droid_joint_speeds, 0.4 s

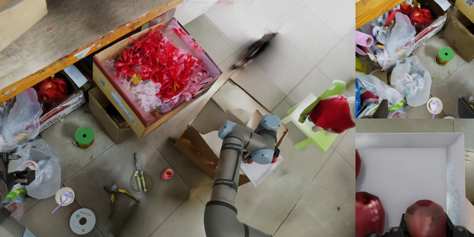R joints -117 -112 -84 -81 77 119, 448 -666 366, -21 -14 -97, -57 82 0, 46. L joints -45 -52 -111 -85 70 40, 371 276 603, 48 0 -88, 1 -100 0, 87. Camera 157 17 1525, 38 -27 -89, -9 -96 25

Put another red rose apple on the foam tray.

[0.00, 0.00, -0.01, 0.00, -0.01, 0.00, 0.27, 0.00, 0.00, 0.00, 0.00, 0.00, 0.00, 0.00]
